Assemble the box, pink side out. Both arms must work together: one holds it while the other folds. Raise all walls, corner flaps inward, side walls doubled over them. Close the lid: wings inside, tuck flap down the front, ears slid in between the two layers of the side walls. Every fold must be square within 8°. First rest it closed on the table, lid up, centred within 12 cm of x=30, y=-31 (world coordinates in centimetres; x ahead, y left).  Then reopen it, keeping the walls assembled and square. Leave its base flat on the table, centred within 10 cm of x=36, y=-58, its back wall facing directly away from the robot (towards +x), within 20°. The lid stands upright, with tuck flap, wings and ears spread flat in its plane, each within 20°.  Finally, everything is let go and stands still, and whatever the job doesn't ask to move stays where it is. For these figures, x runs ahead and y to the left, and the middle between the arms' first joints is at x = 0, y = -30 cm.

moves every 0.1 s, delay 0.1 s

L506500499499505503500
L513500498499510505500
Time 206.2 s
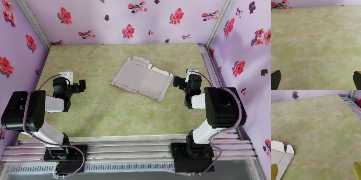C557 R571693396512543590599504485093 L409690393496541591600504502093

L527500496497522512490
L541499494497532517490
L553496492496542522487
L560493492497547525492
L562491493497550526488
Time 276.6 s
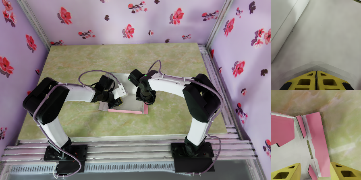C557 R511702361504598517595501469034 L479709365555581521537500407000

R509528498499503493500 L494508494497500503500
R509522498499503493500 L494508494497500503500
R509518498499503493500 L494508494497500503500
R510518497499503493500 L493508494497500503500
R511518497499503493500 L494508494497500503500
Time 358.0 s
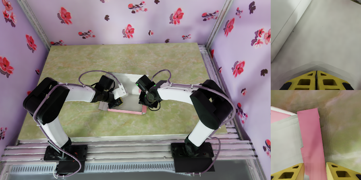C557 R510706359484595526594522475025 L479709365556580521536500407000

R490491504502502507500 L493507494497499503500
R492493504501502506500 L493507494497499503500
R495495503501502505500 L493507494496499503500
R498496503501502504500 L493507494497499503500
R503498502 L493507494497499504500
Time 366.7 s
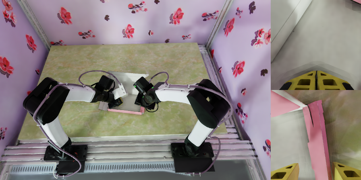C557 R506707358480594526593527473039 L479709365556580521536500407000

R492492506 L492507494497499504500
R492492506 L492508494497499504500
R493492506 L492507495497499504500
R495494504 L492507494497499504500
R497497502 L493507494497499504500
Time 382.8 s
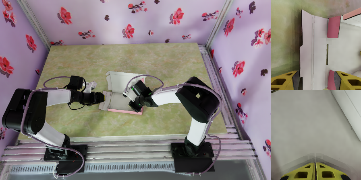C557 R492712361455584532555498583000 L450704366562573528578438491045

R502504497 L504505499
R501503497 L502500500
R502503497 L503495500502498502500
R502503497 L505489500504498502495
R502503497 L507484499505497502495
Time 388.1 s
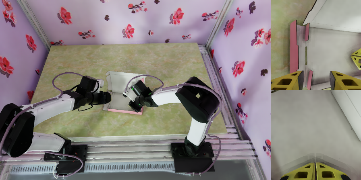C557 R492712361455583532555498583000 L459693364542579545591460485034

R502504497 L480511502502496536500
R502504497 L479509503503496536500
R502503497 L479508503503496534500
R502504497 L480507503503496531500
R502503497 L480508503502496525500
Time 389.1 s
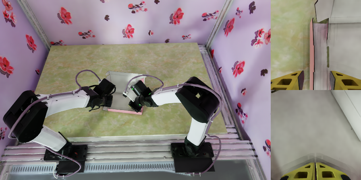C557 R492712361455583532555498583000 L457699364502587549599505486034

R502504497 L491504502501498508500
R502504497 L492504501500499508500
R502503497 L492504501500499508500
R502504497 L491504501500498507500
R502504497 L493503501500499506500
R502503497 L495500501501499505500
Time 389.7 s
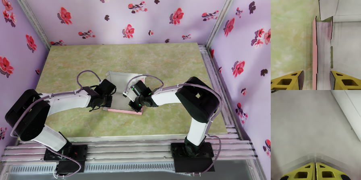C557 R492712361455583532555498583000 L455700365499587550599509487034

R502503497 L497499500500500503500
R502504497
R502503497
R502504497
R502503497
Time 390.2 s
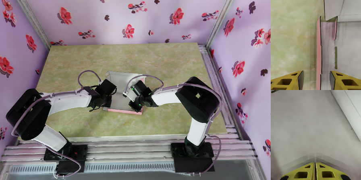C557 R492712361455583532555498583000 L454700365496587550598512487034

R502504497
R502504497
R502503497 L500502500
R502503497 L500505501
R502504497 L499510502500500500495
R502503497 L498516502500500500495
R502504497 L498518503
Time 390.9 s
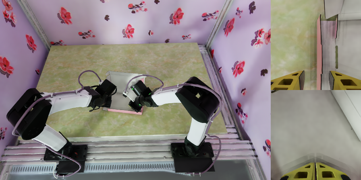C557 R492712361455583532555498583000 L454701365495587549598513486031

R502503497 L498519503
R502504497 L497516501
R502503497 L496512501
R502503497 L496508501501499499486
R502504497 L496507500501499499486
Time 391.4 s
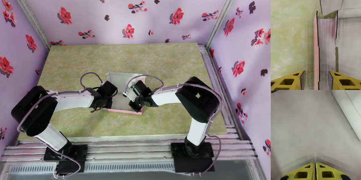C557 R492712361455583532555498583000 L455705365495587549598514486026

R502503497 L495508499501499499484
R502503497 L494508499500499499490
R502504497 L495506499500499500489
R502504497 L499502501500499499495
R502503497 L501499500
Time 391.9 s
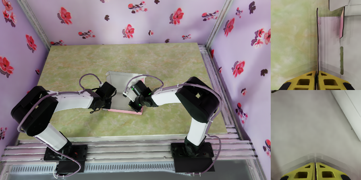C557 R492712361455583532555498583000 L453706365495587550598514487001

R502503497 L502497500
R502503497 L503495500500500497500
R502503497 L504492500500500496499
R502503497 L505490500500500495499
R502503497 L506488499500500494499
R503503497 L508486499499500493499
R503503497 L510484499499500493499
R503503497 L512483499499500493499
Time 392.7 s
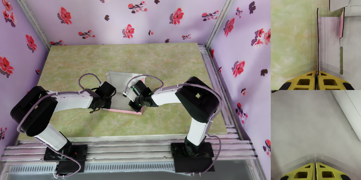C557 R492712362455583532555498583000 L453706365496587550598512487001

R502503497 L514482498499500492499
R502503497 L516481498499500491499
R502503497 L517481498499500491499
R502503497 L518482498499500491499
R502503497 L518483498499500491499
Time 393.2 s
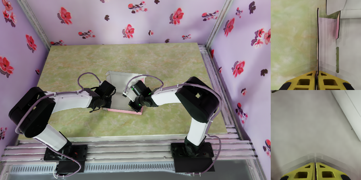C557 R491712362455583532555498583000 L454704365498587549599510487001

R503503497 L519483498499500491499
R503503497 L519484498499500491499
R503503497 L519484498499500491499
R502503497 L519485498499500491499
R503503497 L518486498499500491499
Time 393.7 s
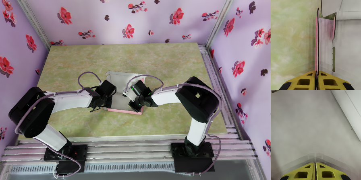C557 R491712362455583532555498583000 L455704365499587549599509487001

R502503497 L518486498499500491499
R503503497 L518486498499500491499
R502503497 L518486498499500491499
R503503497 L515488499500500492499
R502503497 L509493500500500494499
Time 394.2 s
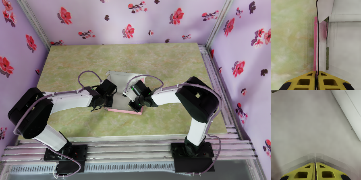C557 R491712362455583532555498583000 L458701365503588548599504487001

R503503497 L501497501
R502503497 L498498501
R503503497 L497499501
R502503497 L497499501
R502503497 L497500501
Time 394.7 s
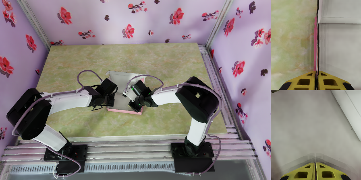C557 R491712362455583532555498583000 L460700364507588548599499487001

R502503497 L498500501
R502503498 L498500501
R502503497 L498500501
R502503497 L498500501
R502503497 L498500501
R502503498
R502503498
R502503498
R502503498
R502503498
R502503497 L498500500501500501514
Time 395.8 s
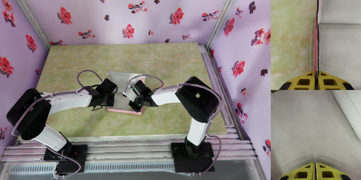C557 R491712362455583532555498583000 L460700365507588548599499487001

R502503497 L499500500501500501505
R502503497 L499501500
R503503498 L500503499
R503503498 L500505499499499500506
R502503498 L500506499499499500506
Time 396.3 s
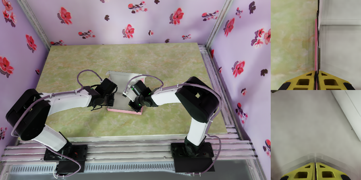C557 R491712362455583532555498583000 L460699365507587549599500486003

R502503497 L500510499499499500506
R502503497 L501514498
R502503497 L500519497
R502503497 L500523496
R502503497 L500522496497499499500
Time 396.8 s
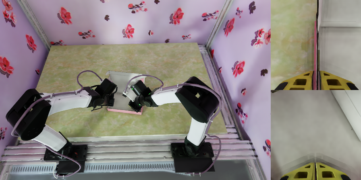C557 R491712362455583532555498583000 L460700365507586550599500486007

R502503497 L501519496497499497500
R503503498 L503513496496499491508
R503503498 L505511496495499486508
R502503498 L507507495494500481511
R502503497 L510502495494500476507
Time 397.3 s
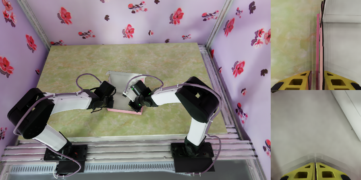C557 R491712362455583532555498583000 L459705365512587549599493488017

R502503497 L514497496495501473511
R502503497 L517496496495502471508
R502503497 L518496496494502471511
R502503497 L519496495494503471507
R503503498 L519494495495503472508
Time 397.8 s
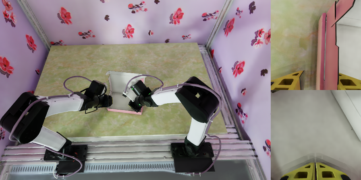C557 R491712362455583532555498583000 L458704365530583547595471490032

R503503498 L519493495496503474505
R503503498 L518493495497503479500
R502503497 L516492496497503484500
R502503497 L512492497498503488500
R502503497 L508493497498503490500
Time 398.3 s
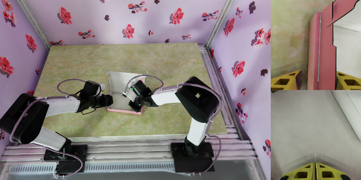C557 R491712362455583532555498583000 L460704365546577545588453491038

R502503497 L506494497498502492500
R502503497 L506495496498502493500
R502503497 L507497495498503493500
R502503498 L506498495497503494500
R503503498 L506499495497503494500
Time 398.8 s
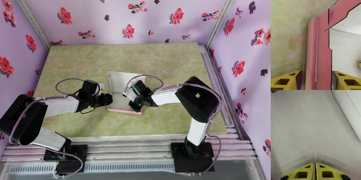C557 R491712362455583532555498583000 L460702366548575545586451491038

R503503498 L506499494497503494500
R502503497 L506499494498502495500
R502503497 L505500496498502497500
R502503497 L503499498
R502503497 L502498500
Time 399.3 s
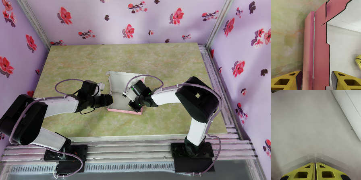C557 R491712362455583532555498583000 L461702364552574542584447490038

R502503497 L501498501
R502503498 L500499502
R503503498 L500499502
R502503498 L500499502
R502503497 L500499502
R502503497 L500499502
R502503497 L500499502
R502503498 L500499502
R503503498 L500499502
R503503498 L500497502501499499500
R502503497 L499496503
R502503497 L498491504500499498500
R502503497 L498486504500500497500
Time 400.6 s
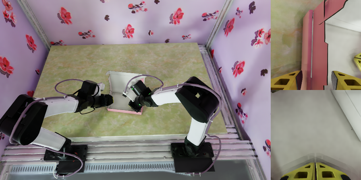C557 R491712362455583532555498583000 L461702364553574542584446491038

R502503497 L500482503500500497500
R502503497 L501482499499501497500
R503503497 L503489495498502499500
R503503498 L504495494497501500500
R503503498 L509500493496501500500
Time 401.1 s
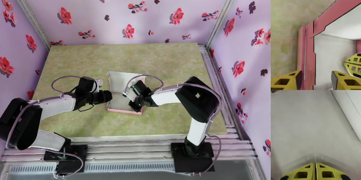C557 R491712362455583532555498583000 L461696367555571545582443490038

R502503497 L513502492497501500500
R502503497 L516503493
R502503497 L515505495
R502503497 L513506498
R502503497 L512507501
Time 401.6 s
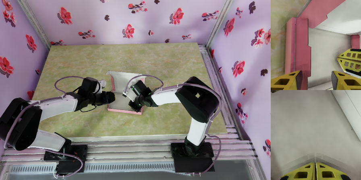C557 R491712362455583532555498583000 L466696364557571541580441489038

R502503498 L509507503
R503503498 L507505505
R503503498 L501500506
R502503497 L497496506
R502503497 L487495507
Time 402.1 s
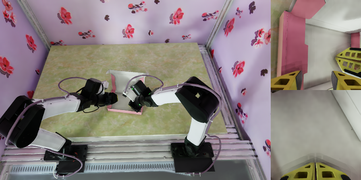C557 R491712362455583532555498583000 L469696363557571541580441490038

R502503497 L479495506
R503503497 L472499504500500502495
R502503497 L473503500500502502495
R502503497 L482507494499504502500
R502503497 L489509490498506502500
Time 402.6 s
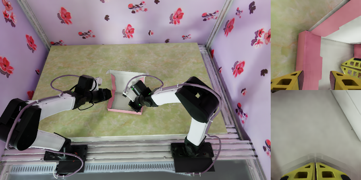C557 R491712362455583532555498583000 L460694369554570546581442493034

R503503498 L495510486497506502500
R503503498 L497510486497505502500
R503503498 L498510487497504502500
R502503497 L498510487497503502500
R502503497 L498510487497503502500
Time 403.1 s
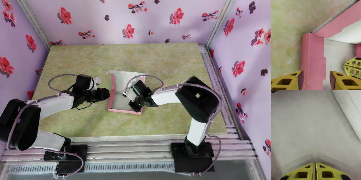C557 R491712362455583532555498583000 L458694369555570546581442491034

R502503497 L498510487496503502500
R502503498 L498509489497503501500
R502503497 L499506492497502501500
R502503497 L500504495
R502503497 L500501499
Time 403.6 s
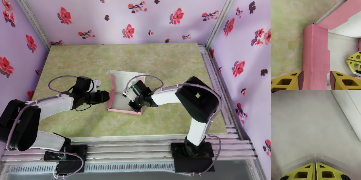C557 R491712362455583532555498583000 L458696366555572542582443491034

R503503498
R503503498
R503503498
R502503497
R502503497 L501501500
R502503497 L502504500
R502503497 L505508499
R502503497 L507513498
R502503497 L509515500
R503503498 L509516503
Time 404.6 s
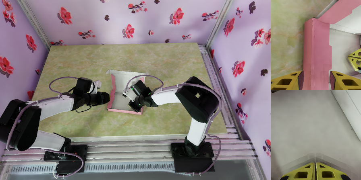C557 R491712362455583532555498583000 L459698364556573540582443490034

R503503498 L508515506502497500500
R503503498 L507513507503496500500
R502503497 L506510508503496500500
R502503497 L504508509503496501500
R502503497 L502506509503496504500
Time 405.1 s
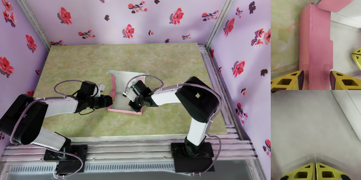C557 R491712362455583532555498583000 L462703363556573539581443489034

R502503497 L501505508504496508500
R502503497 L501505507504497513495
R502503497 L501505508504497517495
R502503498 L500504507504498520494
R503503498 L500504507504498521500
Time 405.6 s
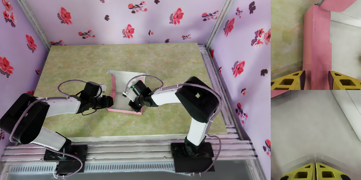C557 R491712362455583532555498583000 L462705363546578543588454489030

R503503498 L500504507504499521493
R502503497 L499504507504499520495
R502503497 L499503507504499519492
R502503497 L499503507504499519494
R502503498 L498502507503499517490
